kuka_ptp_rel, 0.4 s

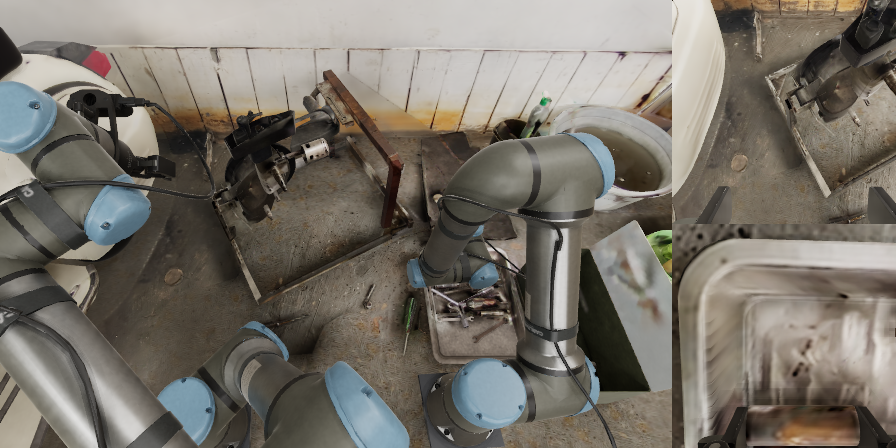R joints -85 -132 -134 -5 91 6, 416 -374 19, 0 0 -100, -3 -100 0, 70. L joints -46 -53 -109 -85 72 42, 377 335 630, 51 1 -86, -3 -100 -3, 88. Camera -116 3 1162, 56 -3 -83, -6 -100 -1

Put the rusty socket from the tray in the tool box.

R: PTP_REL {A1 -0.35, A2 3.61, A3 -0.62, A4 -3.00, A5 0.17, A6 -0.60}
R: GRIP(30.6)
